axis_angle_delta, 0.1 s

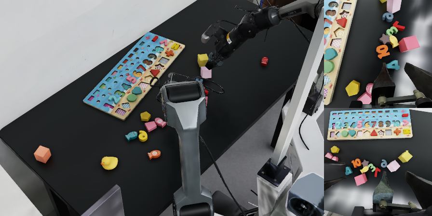R 315 -232 108, 46 8 -88, 15 -99 -1, 50. L 294 -39 39, 14 -50 -85, -96 -29 1, 51. Camera -267 723 1117, 43 -50 -75, -77 -64 -1

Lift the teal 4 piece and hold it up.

right position: 0.0 0.0 0.0; rotation: -0.43 0.15 0.89 0.1; gripper: 5.0
left position: 0.0 -0.2 -0.6; rotation: -0.13 -0.89 0.44 0.7; gripper: 5.2
